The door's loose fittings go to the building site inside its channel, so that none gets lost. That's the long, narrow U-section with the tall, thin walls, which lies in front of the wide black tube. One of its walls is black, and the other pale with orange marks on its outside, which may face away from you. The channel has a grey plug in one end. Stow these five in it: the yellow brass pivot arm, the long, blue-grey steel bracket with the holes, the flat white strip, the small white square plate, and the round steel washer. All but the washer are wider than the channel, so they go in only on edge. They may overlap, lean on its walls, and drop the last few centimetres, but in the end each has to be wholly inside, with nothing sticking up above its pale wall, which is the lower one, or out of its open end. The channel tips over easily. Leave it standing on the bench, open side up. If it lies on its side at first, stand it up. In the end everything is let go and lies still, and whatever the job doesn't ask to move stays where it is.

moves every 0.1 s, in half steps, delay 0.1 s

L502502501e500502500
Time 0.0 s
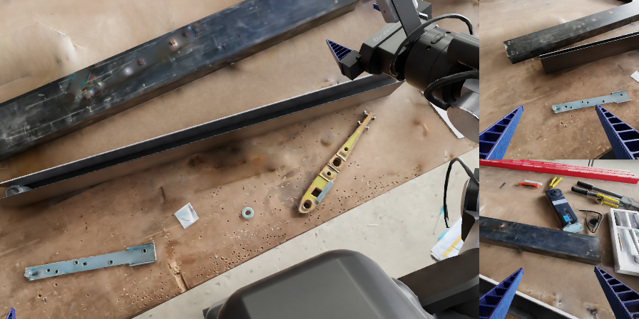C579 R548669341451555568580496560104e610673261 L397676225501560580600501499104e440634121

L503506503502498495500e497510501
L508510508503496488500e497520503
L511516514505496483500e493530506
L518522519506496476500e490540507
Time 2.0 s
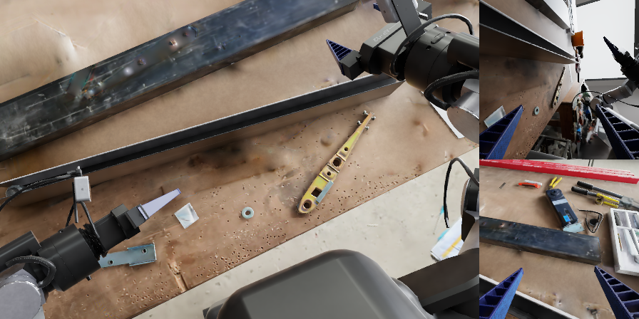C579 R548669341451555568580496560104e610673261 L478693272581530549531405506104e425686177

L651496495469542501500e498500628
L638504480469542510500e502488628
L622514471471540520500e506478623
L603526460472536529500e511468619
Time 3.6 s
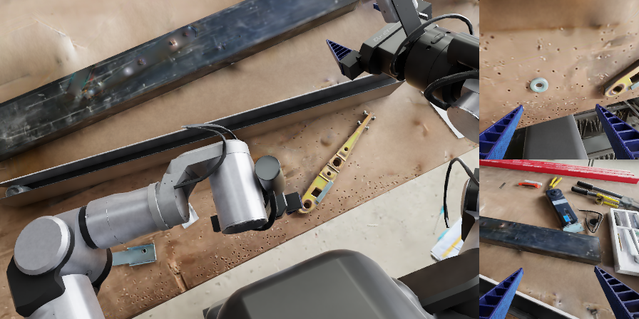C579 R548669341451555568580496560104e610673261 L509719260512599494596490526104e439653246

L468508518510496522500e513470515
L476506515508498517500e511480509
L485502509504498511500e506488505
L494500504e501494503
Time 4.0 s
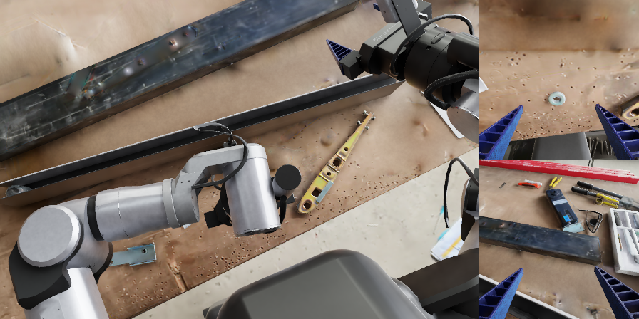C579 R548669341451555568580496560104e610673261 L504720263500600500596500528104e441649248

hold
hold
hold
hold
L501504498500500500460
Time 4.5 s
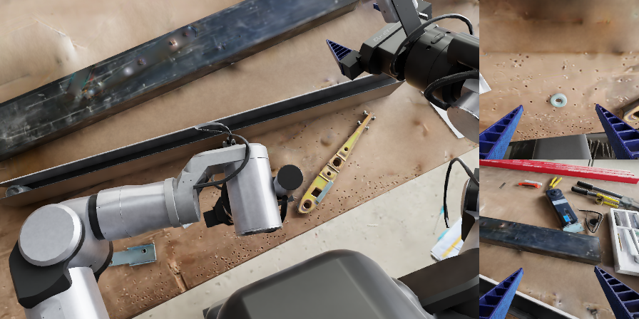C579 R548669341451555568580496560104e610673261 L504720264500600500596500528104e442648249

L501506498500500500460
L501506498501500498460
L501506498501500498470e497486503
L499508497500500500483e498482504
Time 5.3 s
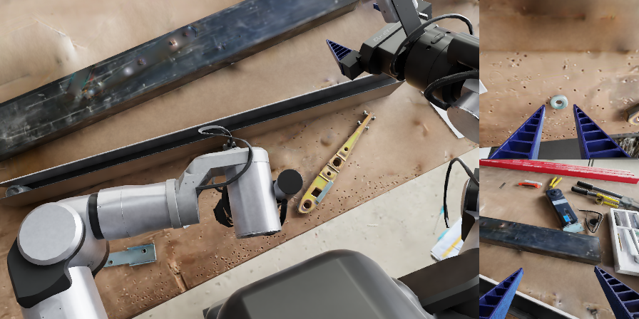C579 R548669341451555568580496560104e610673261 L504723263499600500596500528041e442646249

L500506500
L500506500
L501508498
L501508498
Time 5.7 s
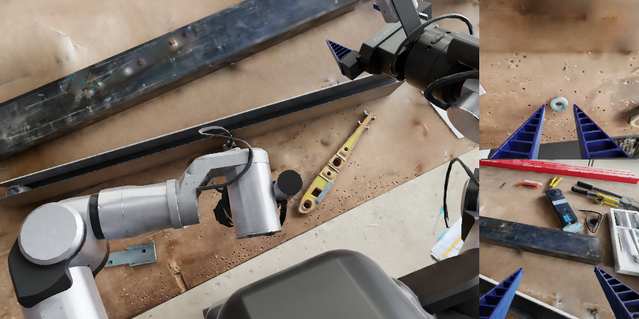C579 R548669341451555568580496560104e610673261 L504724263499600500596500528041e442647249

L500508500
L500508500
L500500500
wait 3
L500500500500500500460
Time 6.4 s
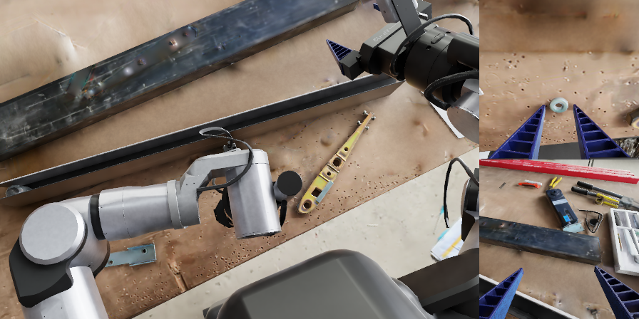C579 R548669341451555568580496560104e610673261 L504724263500600500596500528041e442647249

L500500500500500500460
L500500500500500500473
L500500500500500500474
L500500500500500500474
hold
L500460500
L500420500
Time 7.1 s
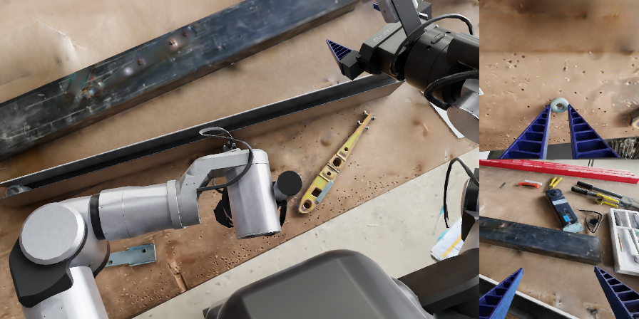C579 R548669341451555568580496560104e610673261 L504722262499600499596501528026e442645249

L501402507
L502404505
L502402505e500414504
L500402504e500406500
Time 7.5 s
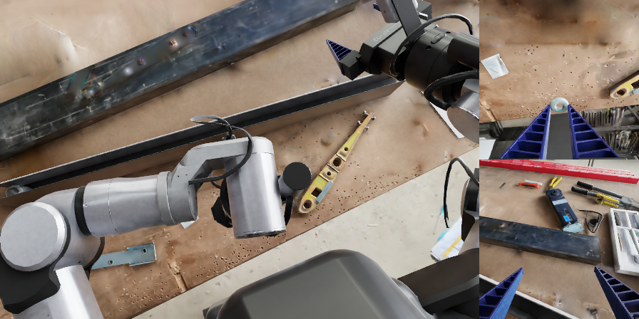C579 R548669341451555568580496560104e610673261 L504702262500600499596500528026e441635250

L499442508
L499484506
hold
hold
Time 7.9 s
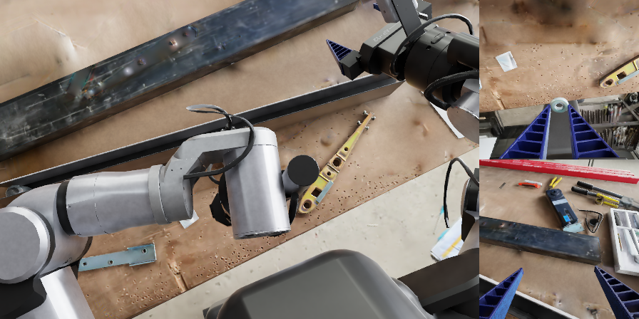C579 R548669341451555568580496560104e610673261 L504695263500600500596500528026e441626250

L495500506e498498499
L486500522e493500497
L472500544e485500493
L454502563e478502490
L436506575499498497490e471502487
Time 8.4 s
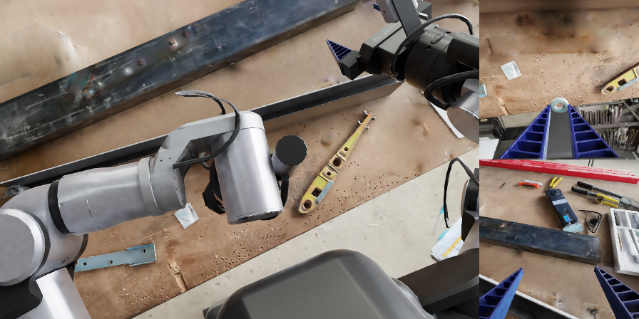C579 R548669341451555568580496560104e610673261 L499695271500600500596500527026e438627249

L421506579e467502485
L409508578e468502484
L398508573e470502484
L393508564e470502484
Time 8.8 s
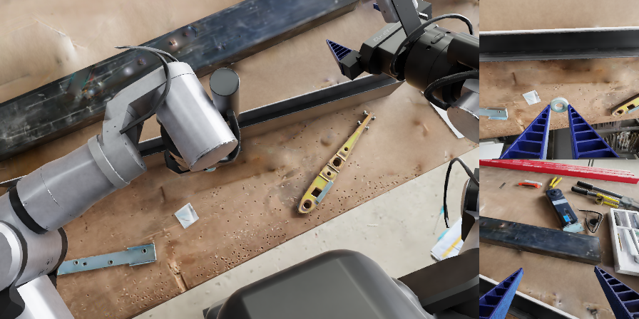C579 R548669341451555568580496560104e610673261 L480696287501600500597499526026e432627246

L397508550e474502484
L409506538e478502486
L428506525501496503490e483502490
L455504513e490500493
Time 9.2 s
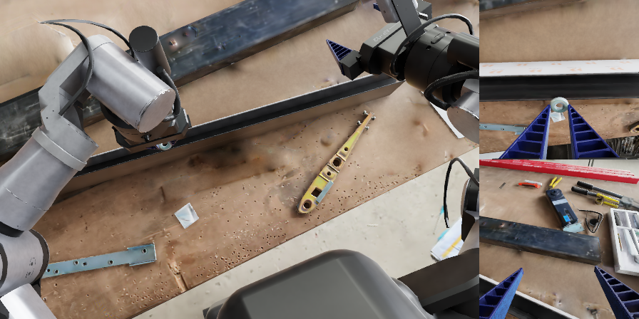C579 R548669341451555568580496560104e610673261 L461697295500600500596500528026e428627244

L483502503e496500498
L497500503
hold
hold
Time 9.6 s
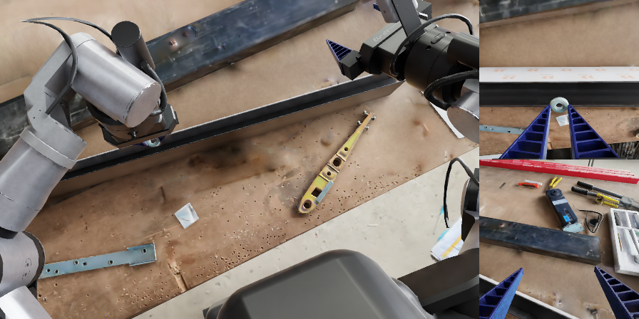C579 R548669341451555568580496560104e610673261 L459697296500600500596500528026e427628243

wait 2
L500512500
L500524500
L501530498
L501530498
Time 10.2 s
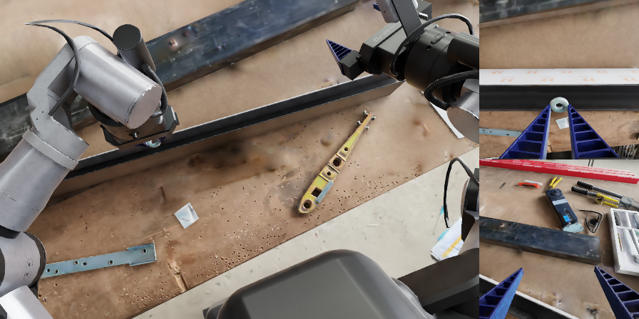C579 R548669341451555568580496560104e610673261 L459701296500600500596500528026e427629243

L501522498
L502516495e498494499
L502514495e496492498
L497518497
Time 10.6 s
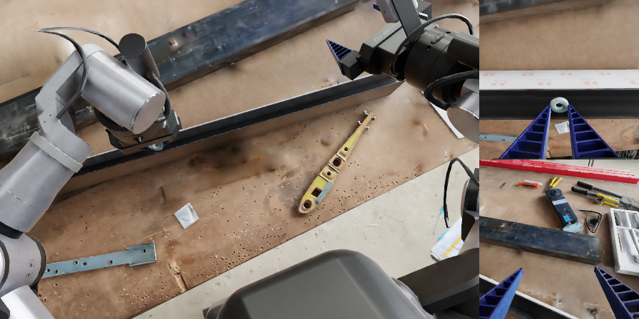C579 R548669341451555568580496560104e610673261 L460705295500600500596500528026e426630243

L498526499
L499524497
L501522498
L502526501
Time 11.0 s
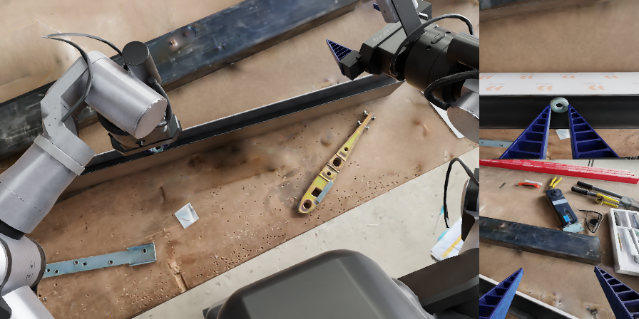C579 R548669341451555568580496560104e610673261 L459710295500600500596500528026e426632243

L501530498
L500530500
L500530500
L501530498
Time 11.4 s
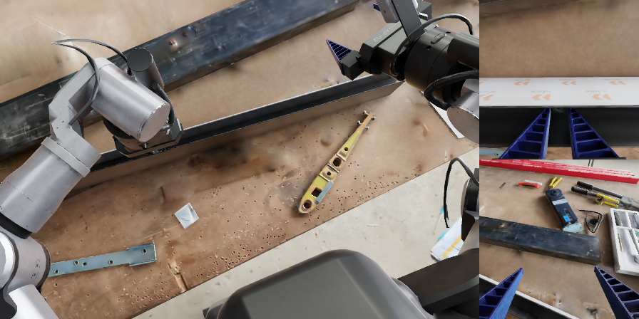C579 R548669341451555568580496560104e610673261 L460716295500600500596500528026e427635243

L499530497
L500530500
L500518500500500500514
L500506500500500500507
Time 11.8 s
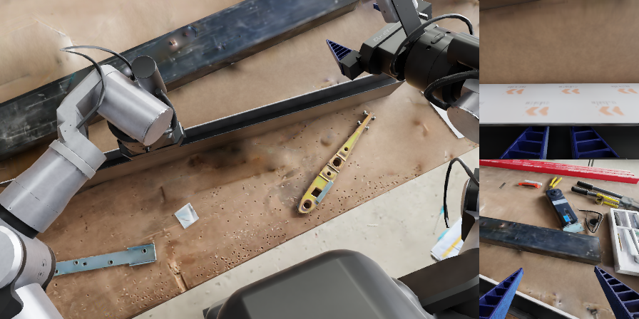C579 R548669341451555568580496560104e610673261 L460721295500600500596500528027e427637243

hold
L500500500
L500466500
L500432500
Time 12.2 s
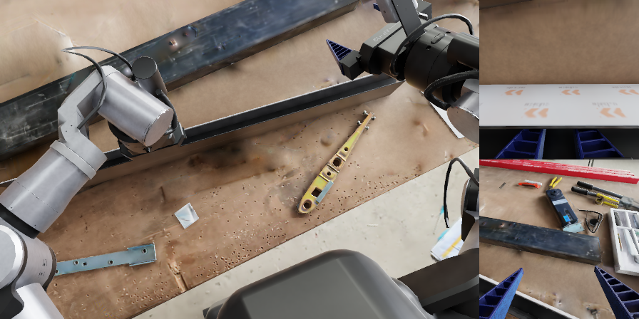C579 R548669341451555568580496560104e610673261 L460719294500600499596501528033e427635243

L500412504
L501412503
L500414504501500498489
L500414504501500498489
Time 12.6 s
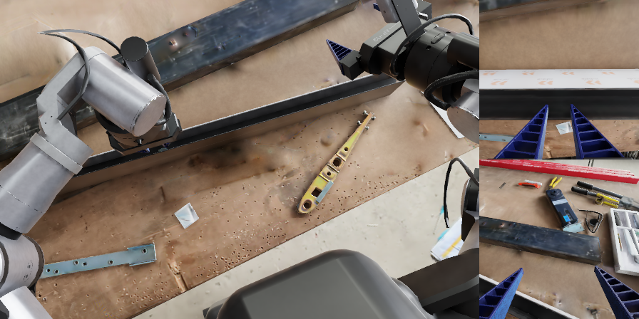C579 R548669341451555568580496560104e610673261 L460701295500600499596500528028e426628243

L498448504502500501494
L501482503
L498500499
hold
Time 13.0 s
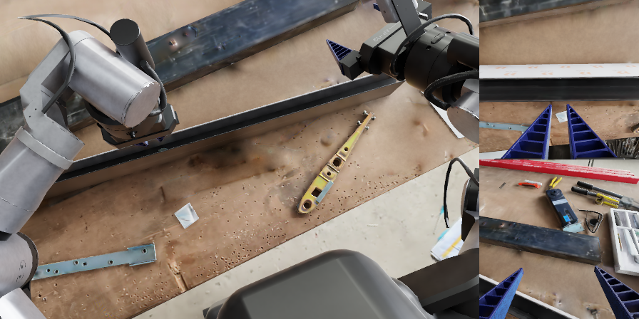C579 R548669341451555568580496560104e610672262 L460695295500600500596500528023e427624243

hold
R507510499495498496500e506492501
R526534496484496486500e524470504
R554558491472494474500e546440505
R583572485462496468500e557416504
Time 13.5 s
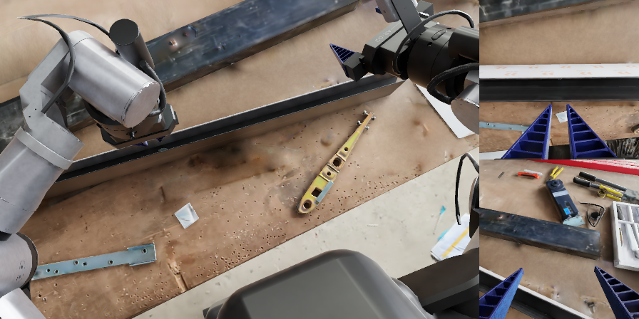C579 R553675340455567560577495564104e615665262 L459695295500600500596500528023e427624243

R608566478456500465500e557398504
R620548472456504467500e548392501
R615526472462510472500e535398500
R594510476470510480500e523416497
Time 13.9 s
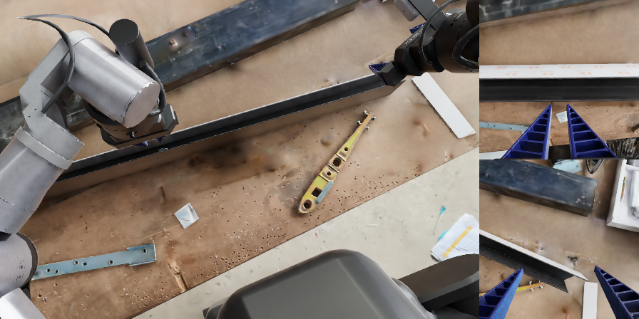C579 R576685334474589536577497563104e624647263 L459695295500600500596500528023e426624243

R559502485482506487500e512446499
R527500494494504495500e503480499
R508502497
hold
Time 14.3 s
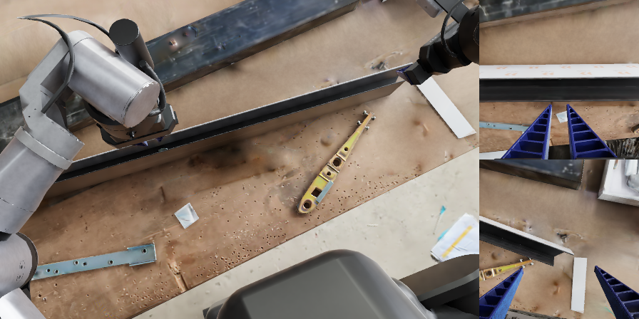C579 R583685332480593530579498561104e626638263 L459695295500600500596500528023e426624243

hold
hold
R536548492490504493500e502510496
R622652462466512478500e505532485
R689728409445516467500e506550472
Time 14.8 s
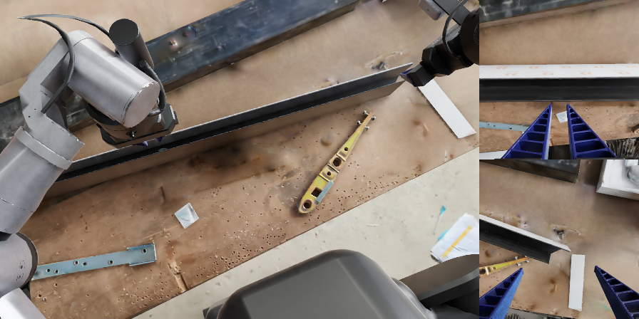C579 R595698330487597521580498559104e627640261 L459695295500600500596500528023e426624243

R623646426463512479500e504532480
R574580441477506488500e504518486
R543538473490502493500e501508494
R517520481493502497500
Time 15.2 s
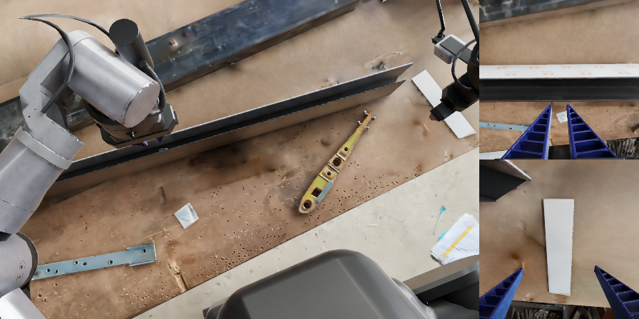C579 R615722317500600500584500555104e627646258 L459695295500600500596500528023e426624243

hold
hold
hold
hold
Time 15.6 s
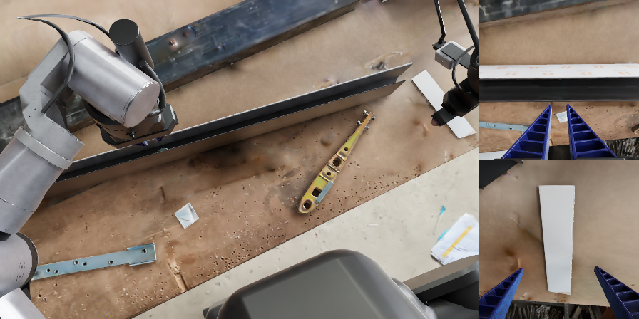C579 R615722317500600500583500555104e627646258 L459695295500600500596500528023e426624243

R503504499500500500460
R502508496500500500460
R502510495500502500467
R500512496500500500486e505488498
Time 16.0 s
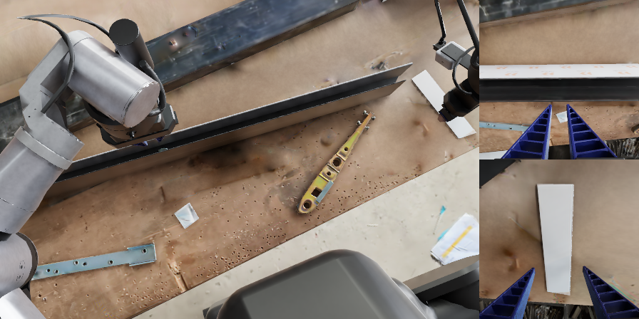C579 R616723316500600500584500555061e627646258 L459695295500600500596500528023e426624243

R499512497500500500495e504486500
R502512496
R501512498
R500512500
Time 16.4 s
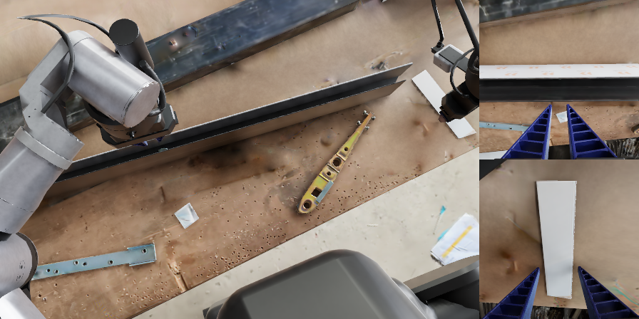C579 R616725316500600500584500555057e628645258 L459695295500600500596500528023e426624243

R500500500
R500500500
hold
hold
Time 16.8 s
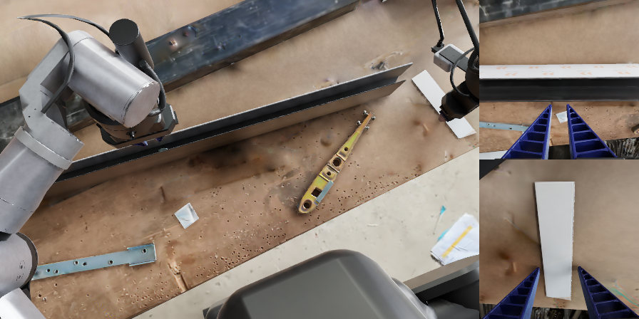C579 R616725316500600500584500555057e628645258 L459695295500600500596500528023e426624243

R500500500500500500460
R500500500500500500460
R500500500500500500460
R500500500500500500461
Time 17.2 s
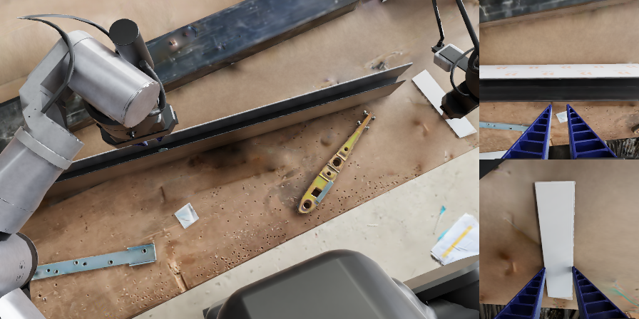C579 R616725316500600500584500555040e628645258 L459695295500600500596500528023e426624243

R500500500500500500461
R500500500500500500461
R500454500
R500408500
R501386507
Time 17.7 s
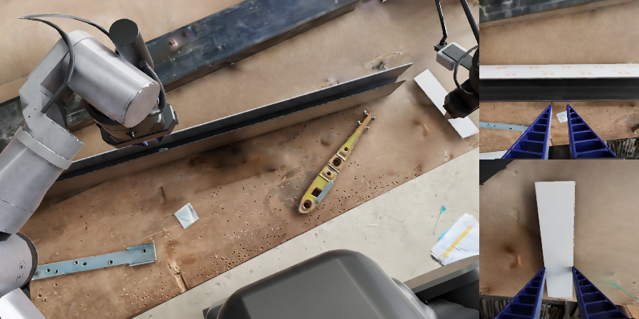C579 R616715316500600499584500555040e628639258 L459695295500600500596500528023e426624243

R499390502e506416501
R501388503e503408499
R504390502
R504438502
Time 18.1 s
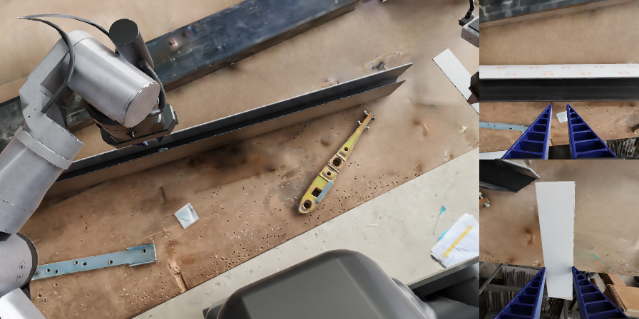C579 R616692316500600499584500555040e629626258 L459695295500600500596500528023e426624243

R501482503
hold
hold
hold
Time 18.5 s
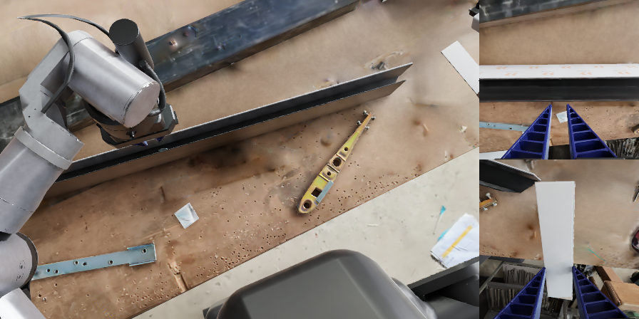C579 R616690316500600500584500555040e629623258 L459695295500600500596500528023e426624243

R498498499e501496498
R490490502501500503490e499486497
R482476507504500506490e497472497
R470466509506500507490e495458498
R454462510505500509490e488448501
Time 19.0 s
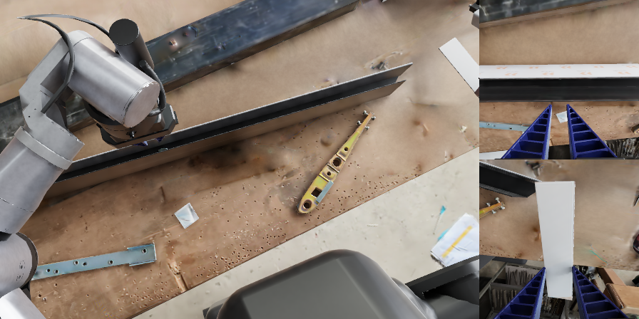C579 R612685317496600502584502555040e627617258 L459695295500600500596500528023e426624243

R432460511501498512490e479442508
R407462511500494515490e470442519
R385470508497492516490e462444527
R362484500492490518490e453452536
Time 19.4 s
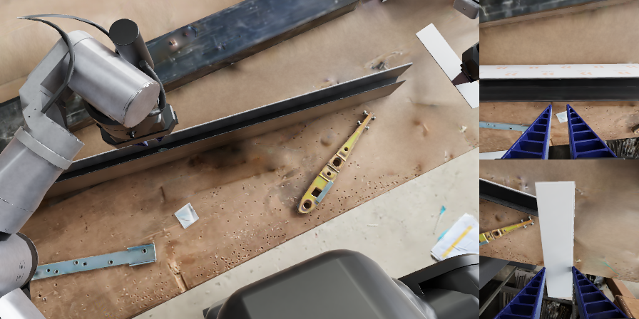C579 R592677319484599502581512558040e622607262 L459695295500600500596500528023e426624243

R344498487488490523490e447464546
R329512472482490527490e443478554
R323522456474490528490e439492558
R326526442470492528490e438508560
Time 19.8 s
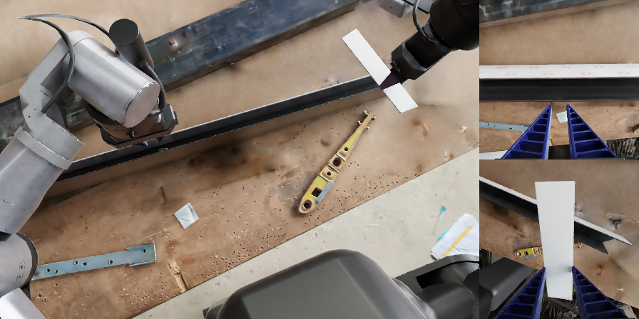C579 R555678314465593487572535560040e610601272 L459695295500600500596500528023e426624243

R337526434468496527490e444520556
R350522429466498527490e449528550
R371518430468500523490e456534544
R400512440472502518490e466534533
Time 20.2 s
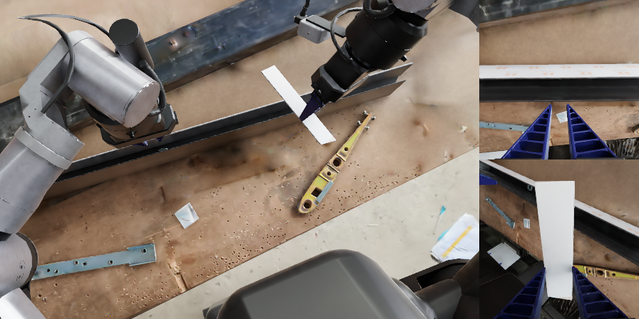C579 R523682300448579466561562549040e600605282 L459695295500600500596500528023e426624243

R426506454478500514490e476526524
R458504472486500507490e485518515
R484502491495502502490e496506505
R496500500
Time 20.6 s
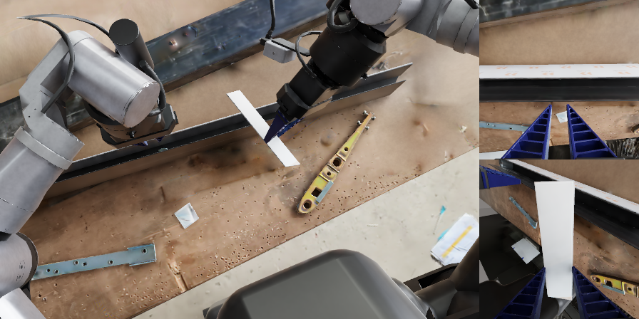C579 R513683293443571458557570542040e596609286 L459695295500600500596500528023e426624243

hold
hold
hold
L525502498499500488500e500508500
L585502496496498459500e496526500
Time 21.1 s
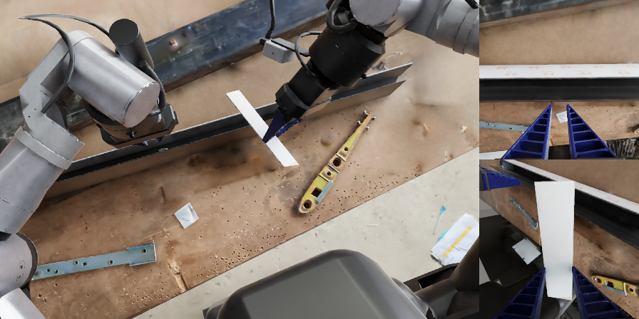C579 R513683293443571458558570541040e596609286 L461695295503600500596497528023e426626242

L649488499495492428500e490548498
L675456506495486408500e490562493
L658422518496482406500e489564491
L612410528496480420500e491556490
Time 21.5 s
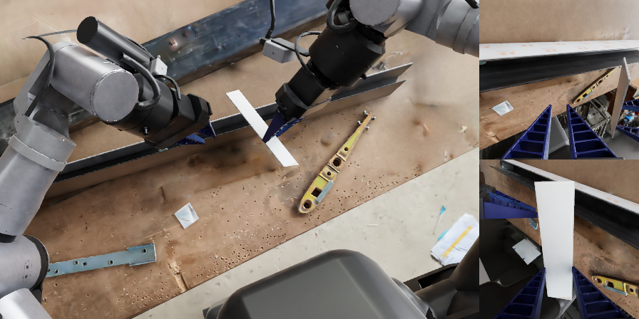C579 R513683294443571458558571541040e596609286 L494685297560580500574444537023e424634241

L562434523497486448500e495536491
L519474511498494479500e499516497
L505496502
hold
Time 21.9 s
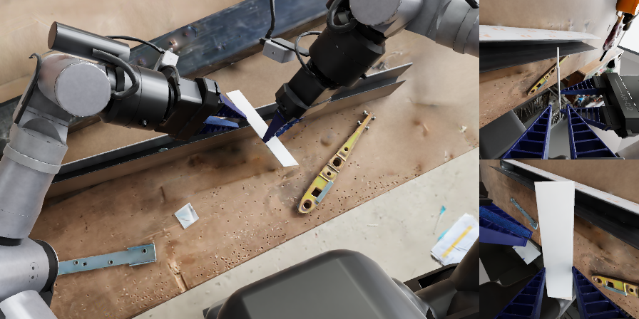C579 R513683294443571458558571541040e596609286 L502677300576564504557429541023e423640240

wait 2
L512508499
L520514500
L525518498
L522518499
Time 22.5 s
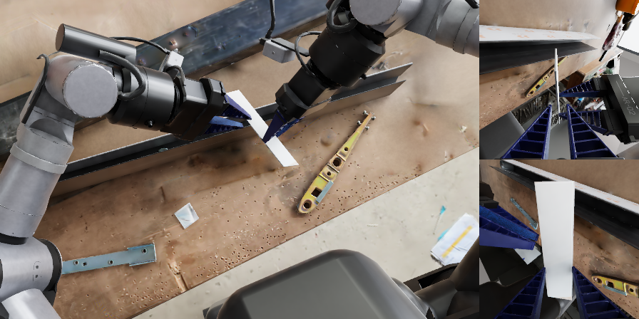C579 R513683294443571458558571541040e596609286 L505679300577564504557429541023e424641241

L512512499500500500477
L503504497500500500477
L501502498498500499490
hold
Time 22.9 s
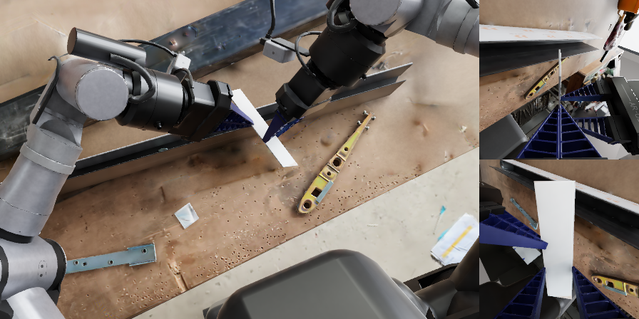C579 R513683294443571459558571541040e596609286 L506681300577564504557429541002e425642241

hold
L504500500
R502498501500498500517
R502496501500498500517
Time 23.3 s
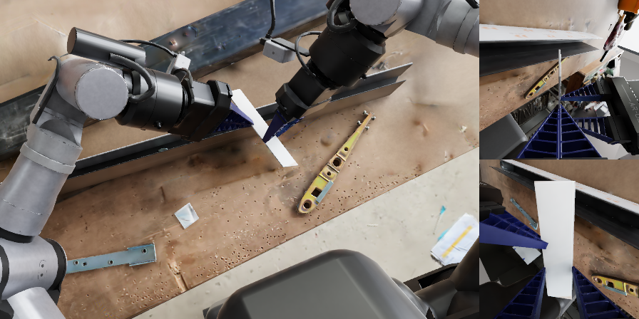C579 R513683294443571458558570541041e596609286 L507681300577564503557429542002e425642241

R506488505501500503514e510506498
R513482510e513506495
R518482514
R518480514
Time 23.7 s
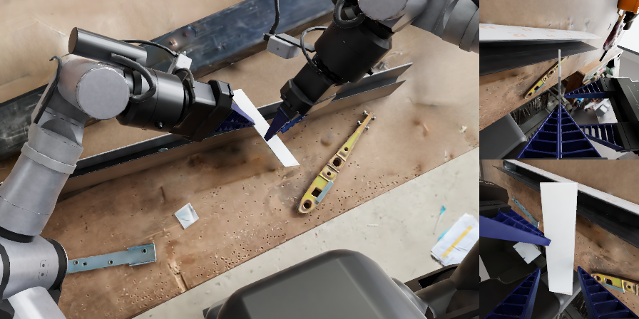C579 R515680295443570458557571542055e598609285 L507681300577564503557429542002e425643241

R518478514
R515478515
R535454529500500500465 L464472497
R557428545500500500465 L429442497
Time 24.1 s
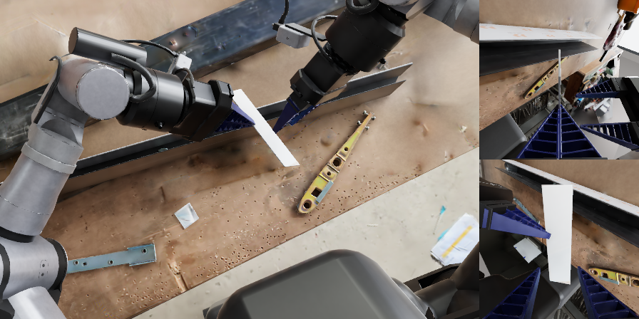C579 R521674298443570457557571541042e599608284 L505679299577564502557430542002e425642241

R537450536502502501479 L447454505
R509484515 L488484503
hold
hold
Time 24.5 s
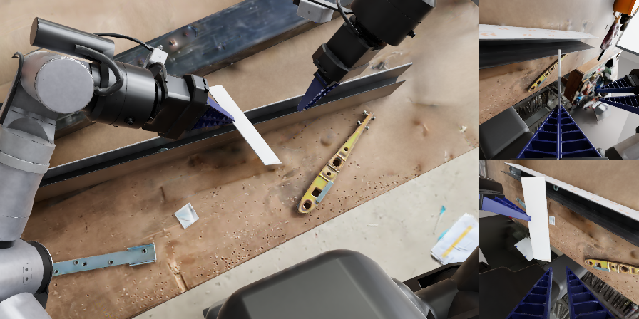C579 R525668302443571458557571541021e599607284 L498674299577564503557429542002e422638239

hold
L500500500499500502498e500498500
L502502501497496503498e500494500
L501506503491490505498e499490502
L501510503485486509498e501486503
L500512504481482509498e503480503
